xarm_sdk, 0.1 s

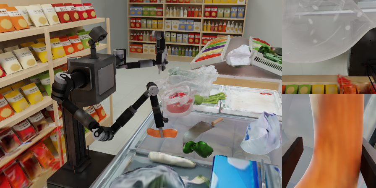R 643 -265 119, 20 8 -98, 40 -92 1, 40. L 424 430 292, -3 2 -100, -1 -100 -2, 82. Base. Camera 1037 -1628 877, -34 88 -34, 93 36 0
right.set_servo_cartesian([642.9, -265.0, 119.1, 179.6, -12.5, 23.8])
right.set_gripper_position(414)
left.set_servo_cartesian([424.4, 429.6, 292.4, -179.1, 1.7, -0.7])
left.set_gripper_position(848)
base.move(0.0, 0.0, 0.0)

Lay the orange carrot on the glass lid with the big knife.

right.set_servo_cartesian([616.8, -183.1, 49.9, 179.9, -11.8, 25.3])
right.set_gripper_position(308)
left.set_servo_cartesian([424.3, 429.7, 292.1, -179.1, 1.8, -0.7])
